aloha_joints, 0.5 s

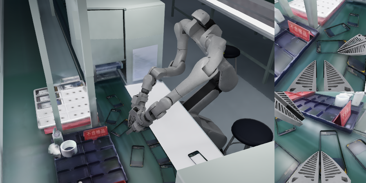R joints -45 15 -29 -100 -25 -68 17, 548 130 19, 56 38 -74, 56 -83 0, 3. L joints -57 54 150 -82 -78 1 -31, 594 246 78, 32 -50 -80, -84 -54 0, 23. Camera 990 1484 1273, -28 -78 -56, -94 34 0
[-1.000, 0.945, 2.626, -1.430, -1.360, 0.019, -0.534, 0.19, -0.787, 0.254, -0.514, -1.750, -0.430, -1.195, 0.304, 0.02]

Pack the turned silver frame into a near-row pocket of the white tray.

[-0.978, 0.904, 2.598, -1.459, -1.367, 0.023, -0.498, 0.20, -0.767, 0.236, -0.527, -1.827, -0.433, -1.288, 0.323, 0.00]
